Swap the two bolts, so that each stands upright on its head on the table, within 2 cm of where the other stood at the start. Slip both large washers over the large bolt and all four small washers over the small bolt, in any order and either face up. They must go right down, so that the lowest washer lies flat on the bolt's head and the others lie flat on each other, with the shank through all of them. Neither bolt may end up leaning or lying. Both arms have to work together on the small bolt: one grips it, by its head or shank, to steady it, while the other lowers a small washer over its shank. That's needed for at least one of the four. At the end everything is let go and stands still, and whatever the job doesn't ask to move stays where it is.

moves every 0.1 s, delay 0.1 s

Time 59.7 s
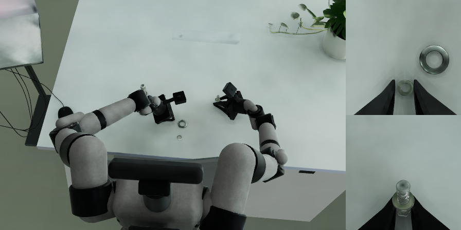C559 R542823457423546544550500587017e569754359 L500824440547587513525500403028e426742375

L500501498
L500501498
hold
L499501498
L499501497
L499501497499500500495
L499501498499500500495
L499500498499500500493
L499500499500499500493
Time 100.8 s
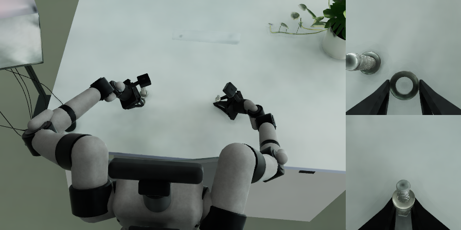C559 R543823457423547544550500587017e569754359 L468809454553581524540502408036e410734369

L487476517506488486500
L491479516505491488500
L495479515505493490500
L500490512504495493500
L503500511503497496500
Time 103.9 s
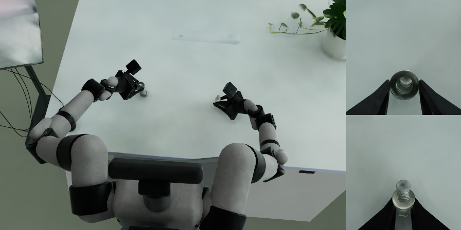C559 R543823457423547544550500587017e569754359 L470808467563566542555500417036e412741369

L505505501
L503506500498501501500
L502506499498501502500
L502506499495501507500
L503505499492500511500
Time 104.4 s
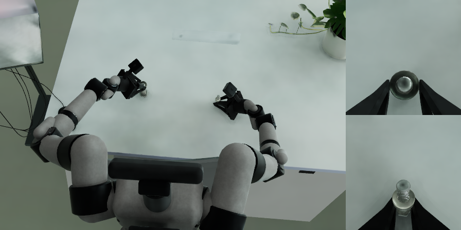C559 R543823457423547544550500587017e569754359 L470809468560569540555500417036e415741371

L505502500492501512500
L507501500492502512500
L503504499493501509500
L504504498496501505500
L502505497497501503500
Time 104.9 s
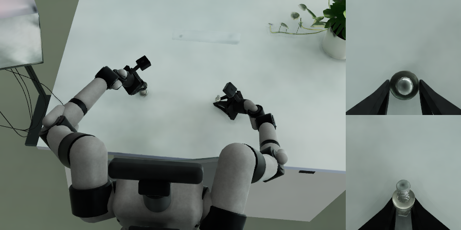C559 R543823457423547544550500587017e569754359 L471810469548582533555501416036e421737376

L501505496497501502500
L502503497
L502502497
L501502496
L501503496
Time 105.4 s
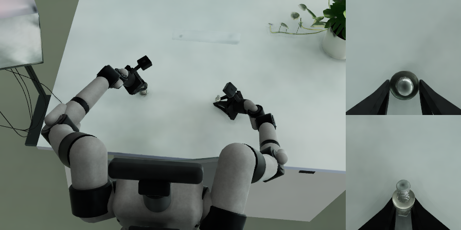C559 R543823457423547544550500587017e569754359 L471811469547583531555501416036e422736377

L501502497
L501501498
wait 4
L500508500500500500490
L500516500
L500519500
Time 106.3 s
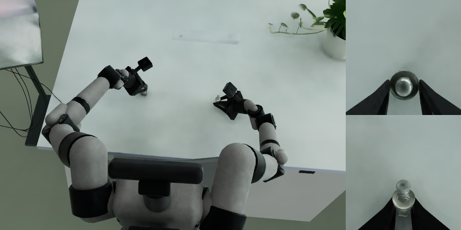C559 R543823457423547544550500587017e569754359 L471813468546584530554501416036e423737377

L501519499
L500511500500499499514
L500502502501499499513
L499498503501499499510
L499498504
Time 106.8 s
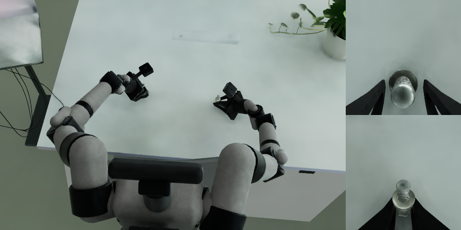C559 R543823457423547544550500587017e569754359 L472819467546584529554500416048e425740377

L499498504
L499498503
L499497502503500497500
L500495502504500495500
L499496501503499495500
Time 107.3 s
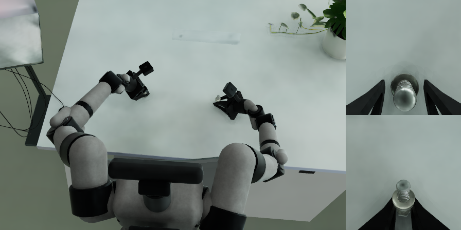C559 R543823457423547544550500587017e569754359 L473817468549581531553500415048e424740377

L498496501503499495500
L499497501502499497460
L498499500500499499460
L498499500500499500467
L498499500500500500483
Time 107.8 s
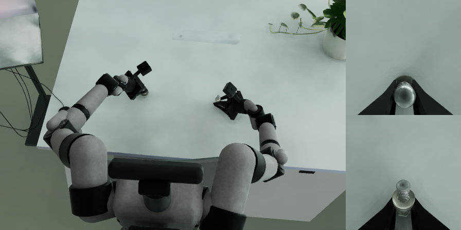C559 R543823457423547544550500587017e569754359 L473817468552578534554500416019e422741375

L498499500500500500483
L498499500500499500483
R502491499 L499492500
R503482498 L502483500
R519477494 L513480499
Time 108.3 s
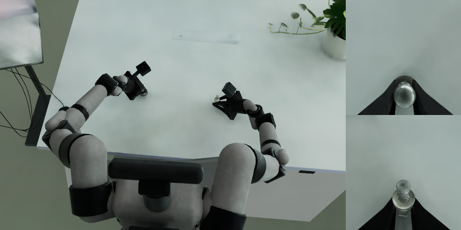C559 R541820456422546543548500588017e572752357 L473815467552578533555499417019e422741375

R535477489 L522478500501502500490
R548478482 L540486496501503500490
R551479477 L553492493501503500490
R543482478 L568494489500504498490
R536484482 L572493490501505498490
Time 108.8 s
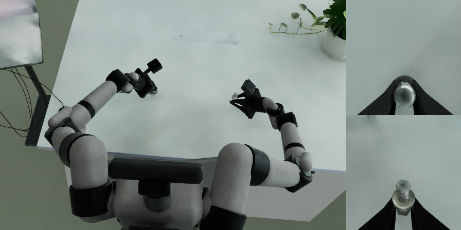C559 R562809449424547544550500586017e584745348 L489810465552579533553500415019e427741377

R523487488 L570493491501504499490
R517489492 L568495490501504500490
R508493496 L565496491501503500490
R502496499 L566495491501503500490
R499497501 L564495490501504500490
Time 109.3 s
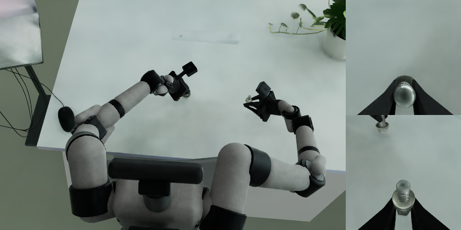C559 R569805445424548544550500586017e589741344 L521809461555578531550499413019e444744381

R499497501 L562495489501504500490
R500497501 L552495492501503500490
R500497501 L544495493
R500498501 L531503495
L521509498
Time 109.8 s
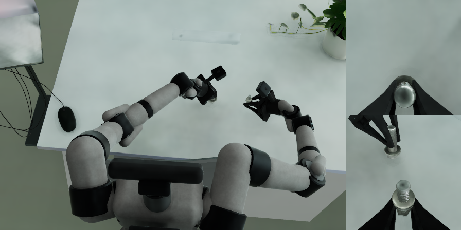C559 R569805445424547544550500587017e589741344 L544809456555579528546500411019e461743383

L511512501
L505513499
L504505499
L505499499
L506496501
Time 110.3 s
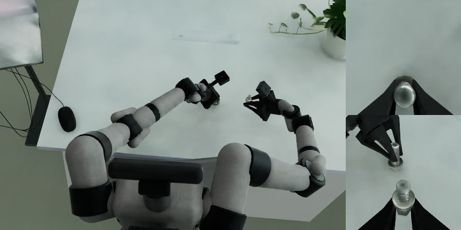C559 R569804445423547544550500587017e589741344 L544816456554579528547499412019e466743382

L506495501
L506495501
L504496501
L503497501
L502497501
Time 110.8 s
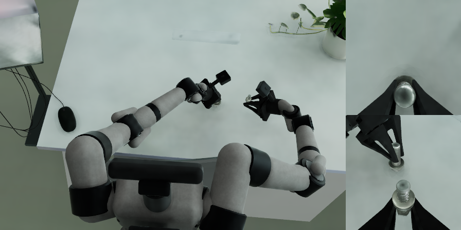C559 R568804445423547544550500587017e589741344 L546815456555578528546500411019e467743382

L501498501
hold
hold
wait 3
L500503500
L499505500
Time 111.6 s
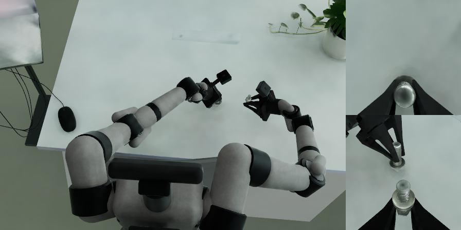C559 R568804445423547544550500587017e589741344 L546814456555578529546500411019e467743382

L500506499
L500505499
L501506498
L501506498
L501507497
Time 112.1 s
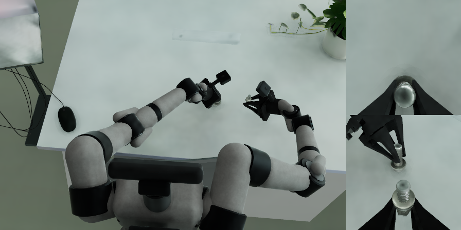C559 R568804445423547544550500587017e589741344 L546816457555578529546501411019e468743382

L501506497
L501506498
L500506498
L499505497
L499505497
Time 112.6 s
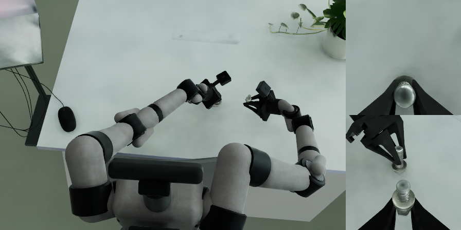C559 R568804445423547544550500587017e589741344 L546817457556578529546501411019e469743382

L499504497
L499504497
L498504497
L498504498
L498504498
L499503498
L500500500
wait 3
L500500500500500500530
L500500500500500500530
L500500500500500500526
L500500500500500500506
hold
